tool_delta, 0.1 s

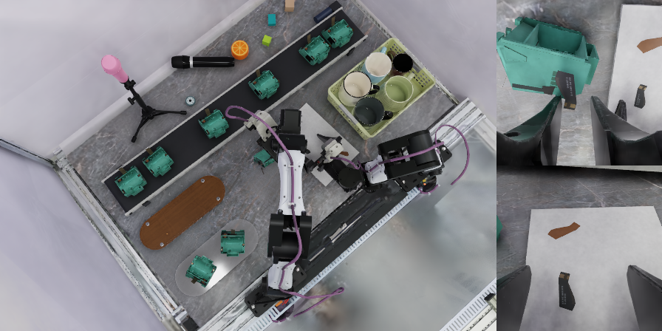R 193 1356 331, -65 12 75, 76 -3 65, 83. L 90 1315 297, -24 94 24, 69 -1 73, 23. Camera 1402, 0 98 19, 100 0 0

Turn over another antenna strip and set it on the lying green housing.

R500500500500500500501 L514498466495506497501
